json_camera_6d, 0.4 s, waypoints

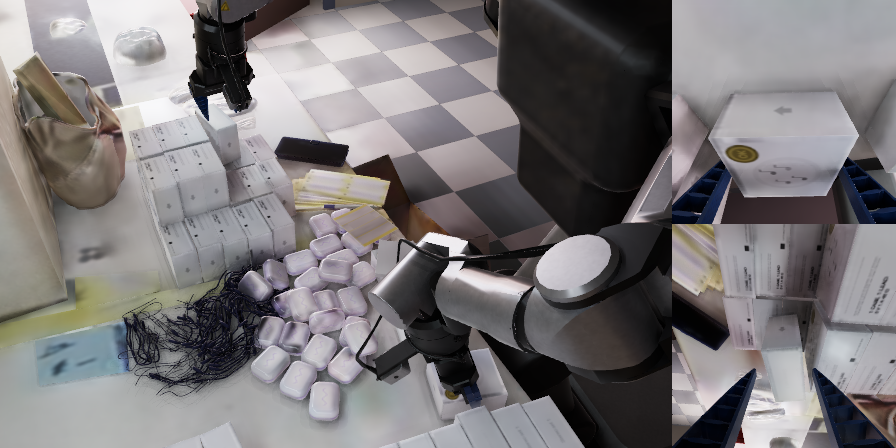R -233 -230 1251, -11 59 80, -86 34 -37, 57. L 205 247 978, 33 66 67, -17 -66 73, 87. Camera 871, 0 -75 -67
{"right": {"position": [-0.233, -0.230, 1.251], "rotation": [0.490, 0.732, -0.474, -0.864, 0.337, -0.373], "gripper": 0.057}, "left": {"position": [0.205, 0.247, 0.978], "rotation": [-0.928, 0.357, 0.108, -0.169, -0.660, 0.732], "gripper": 0.087}}

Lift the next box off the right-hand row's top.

{"right": {"position": [-0.233, -0.230, 1.251], "rotation": [0.490, 0.732, -0.474, -0.864, 0.337, -0.373], "gripper": 0.056}, "left": {"position": [0.206, 0.248, 0.979], "rotation": [-0.928, 0.358, 0.108, -0.169, -0.659, 0.733], "gripper": 0.101}}
